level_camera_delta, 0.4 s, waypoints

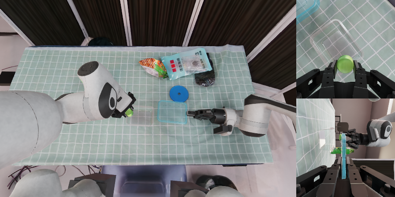R 216 730 214, -99 -4 9, 4 -100 -3, 8. L -83 722 221, 27 95 -12, -65 9 -76, 32. Camera 831, 2 93 37, 100 -2 0

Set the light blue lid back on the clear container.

R505497488497496500492 L549503496521560526468
